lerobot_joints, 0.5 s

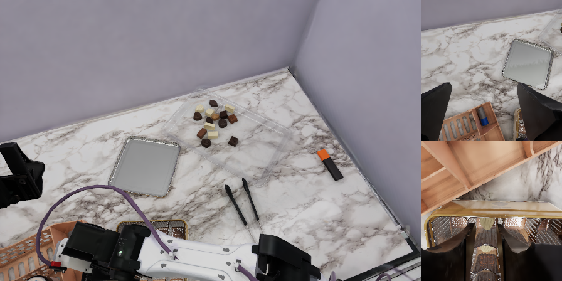R joints 59 136 116 -42 -8 -13, 272 171 59, 13 49 -86, 96 -29 -3, 26. L joints -6 84 88 -29 5 2, 434 251 336, 89 -18 -42, -19 -98 1, 87. Camera 122 -9 765, 50 -18 -85, -33 -94 0
{"right_j1.pos": 59.2, "right_j2.pos": 135.7, "right_j3.pos": 116.4, "right_j4.pos": -41.7, "right_j5.pos": -7.9, "right_j6.pos": -12.5, "right_grip.pos": 30, "left_j1.pos": -6.3, "left_j2.pos": 84.5, "left_j3.pos": 88.4, "left_j4.pos": -28.6, "left_j5.pos": 5.1, "left_j6.pos": 1.8, "left_grip.pos": 100}

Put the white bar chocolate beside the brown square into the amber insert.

{"right_j1.pos": 59.0, "right_j2.pos": 129.1, "right_j3.pos": 115.1, "right_j4.pos": -42.5, "right_j5.pos": -8.2, "right_j6.pos": -12.6, "right_grip.pos": 30, "left_j1.pos": -6.3, "left_j2.pos": 84.5, "left_j3.pos": 88.4, "left_j4.pos": -28.6, "left_j5.pos": 5.1, "left_j6.pos": 1.8, "left_grip.pos": 100}
